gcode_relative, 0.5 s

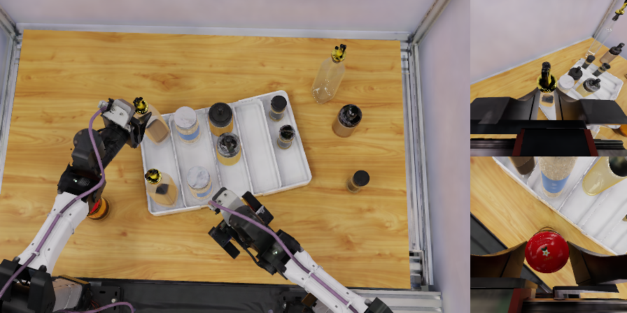R 191 -91 98, 42 47 -78, 75 -66 1, 87. L 436 141 241, 85 -49 -20, -50 -86 1, 29. Camera 17 -92 1465, 25 1 -97, 3 -100 0

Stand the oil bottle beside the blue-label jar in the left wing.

T1 G91 G1 X0.5 Y-0.3 Z0.2 A0.0 B0.0 C0.0 S84.3
T2 G91 G1 X-0.8 Y0.1 Z-1.8 A0.1 B0.3 C0.1 S21.9
